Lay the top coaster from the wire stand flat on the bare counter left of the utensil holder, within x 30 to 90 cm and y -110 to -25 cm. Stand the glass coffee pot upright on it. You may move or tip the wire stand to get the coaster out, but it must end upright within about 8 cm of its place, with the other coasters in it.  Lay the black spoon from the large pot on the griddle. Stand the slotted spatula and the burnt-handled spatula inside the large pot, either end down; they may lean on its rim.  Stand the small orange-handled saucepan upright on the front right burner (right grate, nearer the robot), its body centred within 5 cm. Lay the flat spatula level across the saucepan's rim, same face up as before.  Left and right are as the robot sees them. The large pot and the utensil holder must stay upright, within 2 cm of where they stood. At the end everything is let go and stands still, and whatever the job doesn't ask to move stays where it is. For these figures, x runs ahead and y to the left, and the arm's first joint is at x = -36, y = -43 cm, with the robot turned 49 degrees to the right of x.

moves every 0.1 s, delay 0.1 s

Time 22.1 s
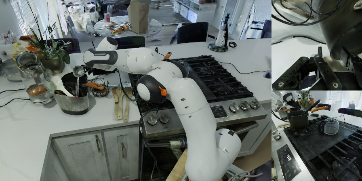C539 R414662494441576525431467436037e524598385

R491511507
R491512506
R492512506
R492509506
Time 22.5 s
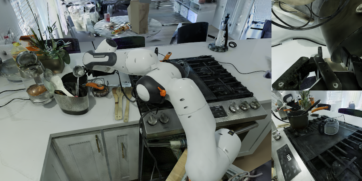C539 R414664494441577526430468436037e523599385

R493507506
R494504506
R494503506501501501462
R494502506501501501462
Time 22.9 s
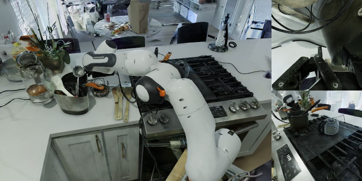C539 R413666494441577526430468436035e523600386

R494502506501501501465
R495502506501501501475
R496502505501501501485
R497502503500501500491
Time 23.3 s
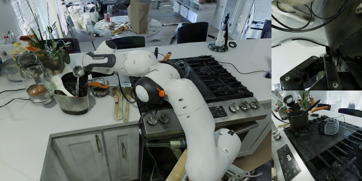C539 R412666495441576527430468436008e522600386

R498499502500501501494
R499498500499500500494
R500498500499500500494
R501498499
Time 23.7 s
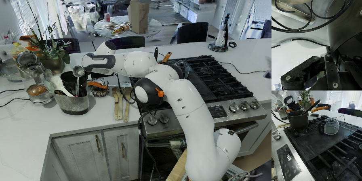C539 R411667496440575527430468437005e522602387

R501498499
R501498498
R501498498
R501498498
R501498499
R501498499
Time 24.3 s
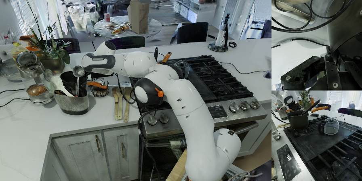C539 R411667496440576527430468437005e522602387

R501498499
R502498500
R502498500
R501498500
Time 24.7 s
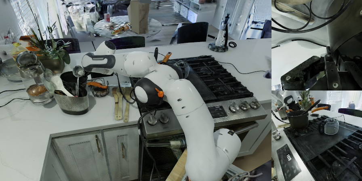C539 R411667496441576527430467437005e522602387

R501498500
R500498499
R500498499
R500498499
R500498499
R500498499
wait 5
R502495505504500498494
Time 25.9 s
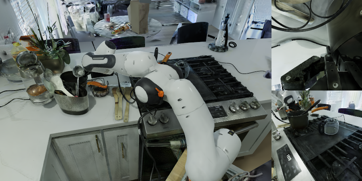C539 R411666496440576527430467437005e522602387

R504491511507500496494
R505486517509500495494
R505483521510501496494
R505481522508502498494
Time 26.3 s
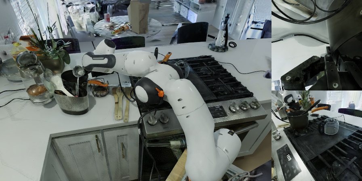C539 R413664498442576530430472434005e522602387

R503482521506502500494
R502482521505501502494
R503483521504501503494
R504483521503501503494
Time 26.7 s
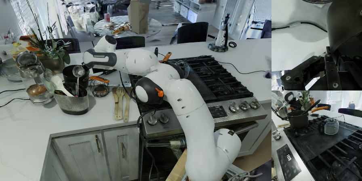C539 R415657503442574534429475434005e523602387

R505484521503500503494
R505484519502499504494
R505484517502499504494
R505483515502499504494
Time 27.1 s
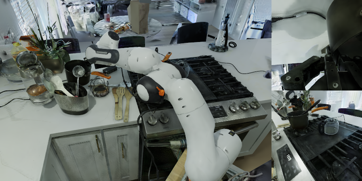C539 R418651508442572537428475435005e524602388

R506483513502499503494
R512476510502499502494
R519468508
R533458500501500500494
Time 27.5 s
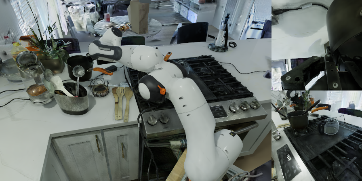C539 R422646513441571539428475436005e527601389

R545450492501501499494
R554449480501502497494
R560452468500502495494
R560461459499502494494
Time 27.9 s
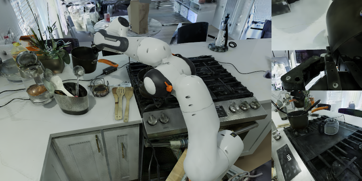C539 R433630514442570542426476437005e532592386

R558468454499502494494
R552477454499502495494
R546483457498502496494
R541487459498502496494
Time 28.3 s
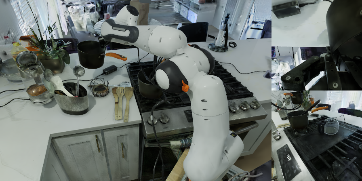C539 R448617505445572543424478439005e541578374

R538488462498502496494
R536487463499503497494
R535485463499503498494
R534484463499503499494
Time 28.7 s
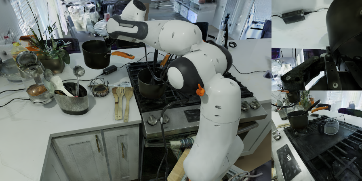C539 R458612496448574543423481440005e549570364

R533483462499503499494
R532482462498503499494
R532482462498503499494
R531482462498503500494
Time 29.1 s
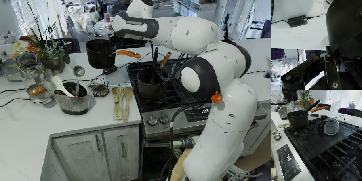C539 R466607487450575543421482441005e555566355

R530482463499503500494
R529482464499504500494
R529482464499504500494
R528482464499503500494
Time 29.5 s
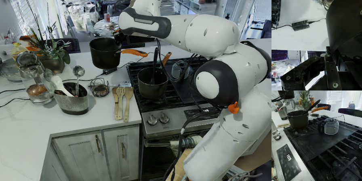C539 R475600476453577543420482443005e563563344

R528482464498503501494
R528481465498503501494
R528481467499503501494
R522486477499503501494
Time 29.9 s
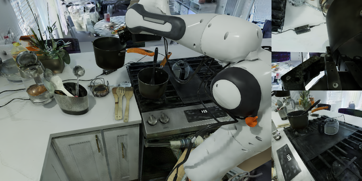C539 R482594465454578543418482445005e570562334

R520488481500503501494
R518490484499503501494
R516491487
R514492490
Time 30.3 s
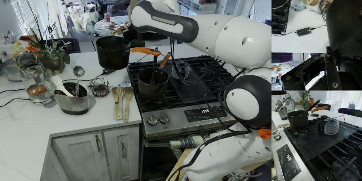C539 R488590457455579543418482446005e574562327

R512492492
R510493494
R509493496
R508493497
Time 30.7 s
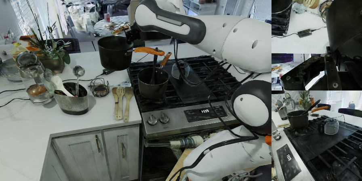C539 R491589453456579542417482447005e577563323

R508493498
R508493498500502501494
R508494499
R506495501
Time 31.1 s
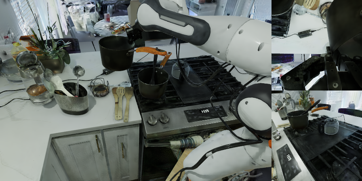C539 R492587451456579542417482447005e578564321

R504496503
R502497505
R502497506
R501497506
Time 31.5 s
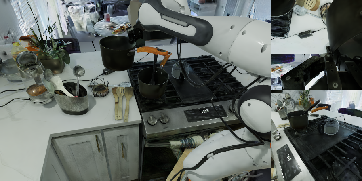C539 R493587450456579542417482447005e579564320

R501497505
R499497505
R499497504
R498497504
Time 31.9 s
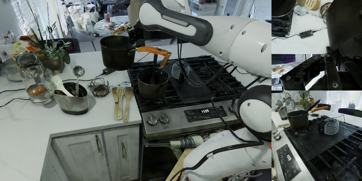C539 R494587451456579543416482448005e579564320

R498497504
R497497503
R497498503
R497499502
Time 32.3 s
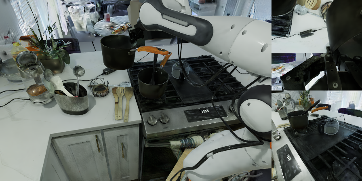C539 R494586451456579543416482449005e579564320

R497500502
R497500501
R497500501
R497500500
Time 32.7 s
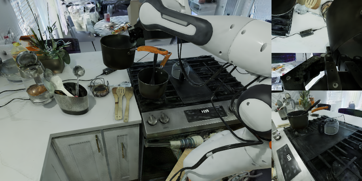C539 R494586452456579544416482449005e579564321

R498500499
hold
hold
hold
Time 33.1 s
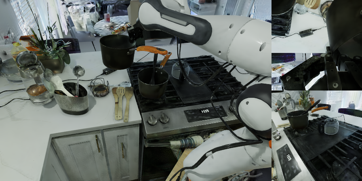C539 R493586452456579543416482448005e579564321

hold
R509502506500503501494e499500500
R533510526499511501494e496499502
R572521551499522501494e491498506
R620536575499534500494e485497510
R604534561499528498494e487498508
R635543562499535497494e486497512
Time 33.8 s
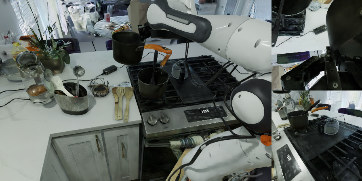C539 R512590467463578551408478466005e577563323

R592530537499524497494e490498508
R632538537500533498494e490498511
R597528522500524498494e493499506
R646539519500535498494e493499511
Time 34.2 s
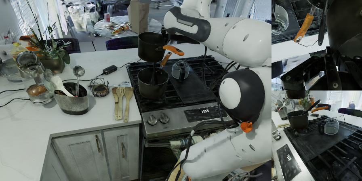C539 R541599482477579557403478491005e574562327

R608530509499525498494e495499507
R648540499499534497494e496499512
R605530495499524497494e497499508
R638538481500532497494e499500511
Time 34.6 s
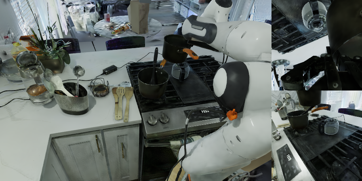C539 R579608489495579561404479520005e573562331

R596528482500522498494e500500507
R621534467500528498494e502500509
R627537455499529498494e503500509
R597529462499523498494e502500506
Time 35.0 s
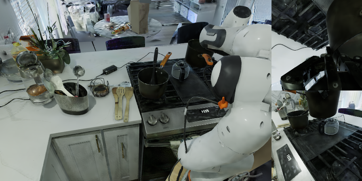C539 R620618485515579560415479549005e573562335

R587527459499520498494e503500505
R557519469500514498494e502500503
R532512479500509498494e500500499
R514507487500505498494
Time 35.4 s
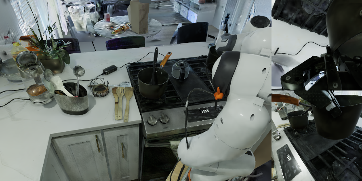C539 R648625476528579555427480565005e575562338

R502504492
R498503494
R498503493
R498503493
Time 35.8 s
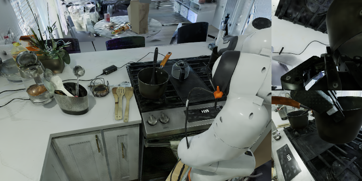C539 R651626475529578555429480567005e575562338

R498502493
R498501494
R499498494
R499497495
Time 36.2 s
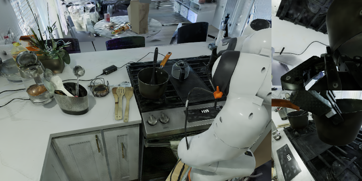C539 R650627475531578554429481568005e575562338

R499497497
R499499498
hold
hold
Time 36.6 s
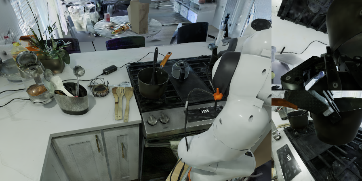C539 R650626473531578555429481568005e574562336

hold
hold
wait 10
R507510504
R513520506
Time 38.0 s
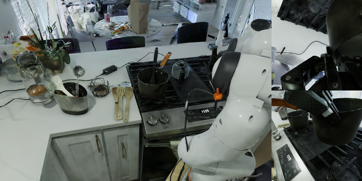C539 R650627473531578554429481568005e574562336

R520530508
R525537510
R527540511
R526540512
